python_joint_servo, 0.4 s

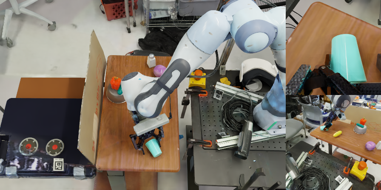R joints -11 36 22 -114 26 131 48, 518 206 22, -29 50 -82, 86 51 1, 71. Camera 517 695 1250, 4 -52 -85, -100 -8 0
arm.servo_j([-0.195, 0.626, 0.392, -1.988, 0.452, 2.293, 0.830])
arm.gripper.move(0.071)

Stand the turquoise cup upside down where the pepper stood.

arm.servo_j([0.054, 0.425, 0.254, -2.202, 0.204, 2.547, 1.160])
